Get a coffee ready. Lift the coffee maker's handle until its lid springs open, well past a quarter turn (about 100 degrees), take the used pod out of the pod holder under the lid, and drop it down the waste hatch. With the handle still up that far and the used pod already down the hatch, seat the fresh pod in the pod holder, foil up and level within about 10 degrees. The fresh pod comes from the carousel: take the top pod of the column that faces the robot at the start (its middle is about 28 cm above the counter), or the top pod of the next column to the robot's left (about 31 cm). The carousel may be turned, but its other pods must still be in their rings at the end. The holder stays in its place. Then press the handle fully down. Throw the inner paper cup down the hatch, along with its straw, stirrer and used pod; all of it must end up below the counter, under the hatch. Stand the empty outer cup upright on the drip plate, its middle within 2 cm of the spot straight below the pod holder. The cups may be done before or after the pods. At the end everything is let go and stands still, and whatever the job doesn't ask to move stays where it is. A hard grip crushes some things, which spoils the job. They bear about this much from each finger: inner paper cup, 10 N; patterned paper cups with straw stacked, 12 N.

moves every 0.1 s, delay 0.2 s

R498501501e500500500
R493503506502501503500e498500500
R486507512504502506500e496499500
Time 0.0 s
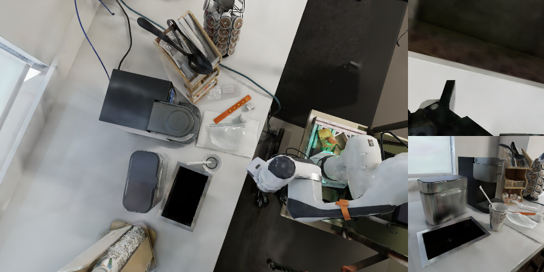C584 R556755222501595470495470405088e665645245

R477510520506504510500e494499500
R471514528508505512500e491498500
R466515535510505515500e489498501
R462515540512506517500e487498501
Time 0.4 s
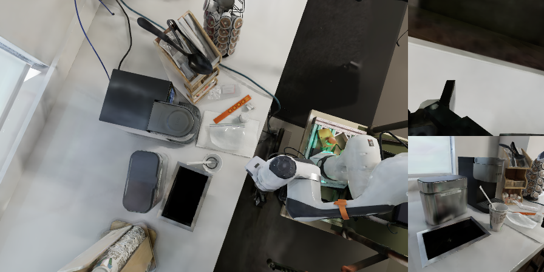C584 R552756224495596473495472404088e664645245

R460512542512506519500e486498501
R461508542512506521500e485498501
R462504540512505522500e485498501
R465499537512504523500e485498501
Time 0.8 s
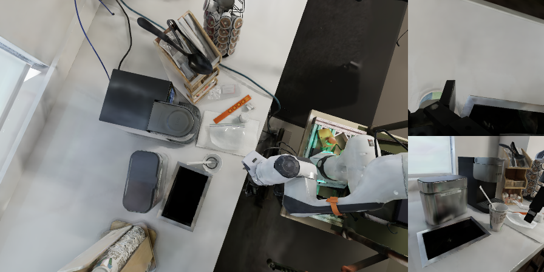C584 R540759234476596483495482402088e660644245

R469495532511503523500e485499501
R473491527510502523500e486499500
R477488522508502522500e486499500
R481486518507501520500e487499501
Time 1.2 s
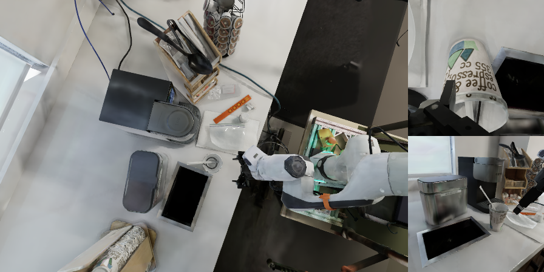C584 R528758244453588495495492400088e656643246

R486486514506500518500e488499501
R490487511504500515500e490500501
R494490509503500512500e492500501
R497493507502500508500e495500501
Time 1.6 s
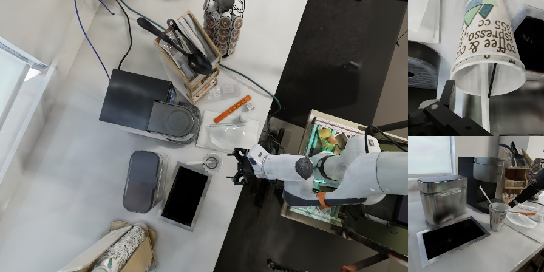C584 R522754248436577501496498400088e652643246

R499496505501500505500e497500500
R500498505
R501499505
R501499506
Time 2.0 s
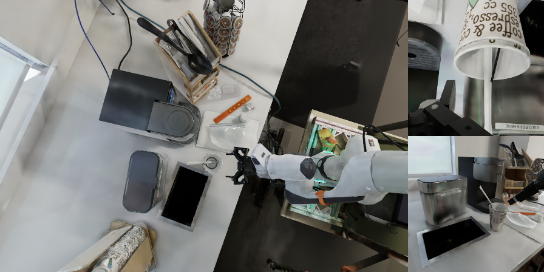C584 R521752248430572502497500400088e650643246

R502500505
R502500504
R501500503
hold
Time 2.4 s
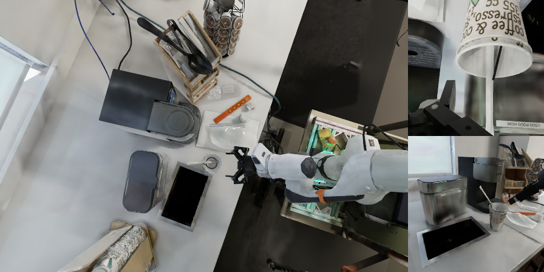C584 R521752249430571502497500400088e650643246

hold
hold
hold
R498506500
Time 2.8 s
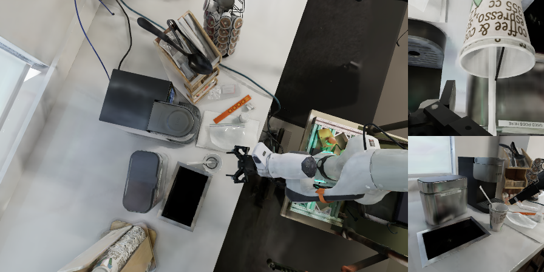C584 R521752250429571502497500400088e649643246

R496511500
R492522500
R489531501
R485536501
R482538501
R477530500
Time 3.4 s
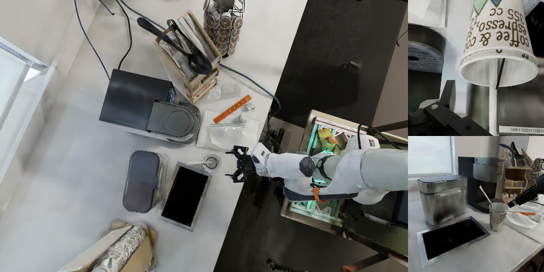C584 R520757250429570502497500400088e643643246

R474522500
R475514500
R477508500
R482504500
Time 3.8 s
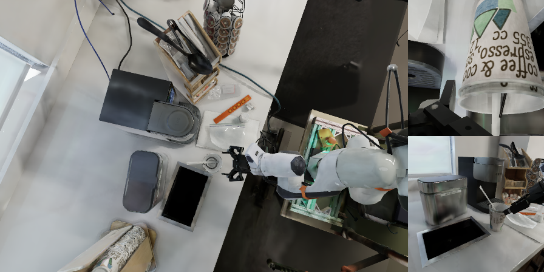C584 R517765250429571502497500400088e630645247

R486502499
R490501499
R493500499
R494500499
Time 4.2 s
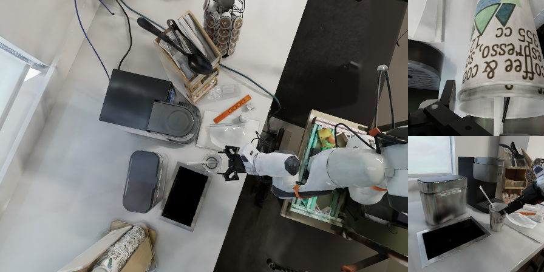C584 R513767251429571502497500400088e625647247

R495499499
R495499499
R495500499
R497501499
R498501498
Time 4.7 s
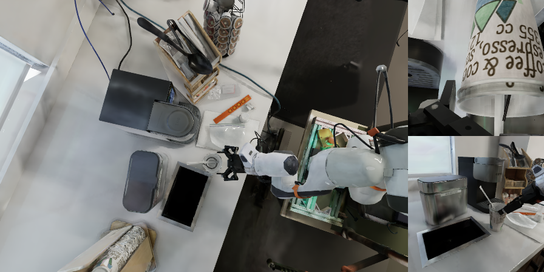C584 R512767251429571502497500400088e625647247

hold
hold
hold
hold
